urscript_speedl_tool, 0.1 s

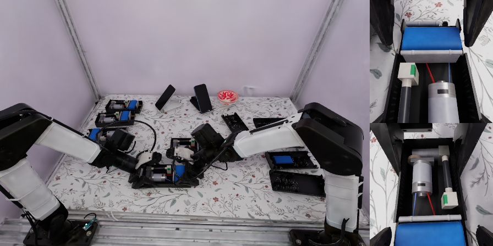R -28 600 398, -72 69 3, 4 -1 100, 93. L -118 622 396, 79 62 -2, -3 0 -100, 84. Camera 643, -1 67 74, 100 1 0

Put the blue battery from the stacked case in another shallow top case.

speedl(in_tool([0.000, 0.000, 0.000, 0.00, 0.00, 0.00]), a=5) # right
rq_move(102) # right
speedl(in_tool([0.000, 0.000, 0.000, 0.00, 0.00, 0.00]), a=5) # left
rq_move(64) # left
